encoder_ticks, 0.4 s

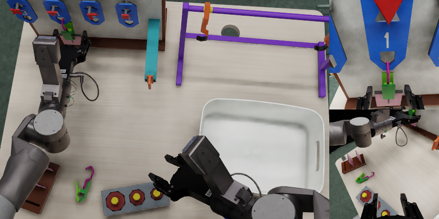R joints 50 55 -111 -127 61 3 -26, 240 20 164, 36 74 -57, 79 -57 -23, 43. L joints -4 26 31 -76 -31 -7 21, 551 264 97, 97 1 -26, 1 -100 -1, 61. Camera 124 9 975, 28 2 -96, 7 -100 0
2620,2674,785,600,2747,2084,1748,43,2002,2346,2403,1181,1698,1963,2290,61

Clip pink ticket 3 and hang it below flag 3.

2620,2674,785,600,2747,2084,1748,44,2017,2354,2403,1160,1698,1964,2298,64
